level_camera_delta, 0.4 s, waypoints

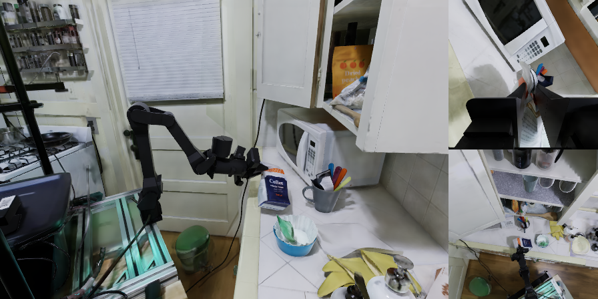R 133 372 731, 95 24 21, 31 -78 -53, 11. Camera 510, -2 36 93, 100 4 0

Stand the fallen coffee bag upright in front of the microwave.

R500462483543501498489
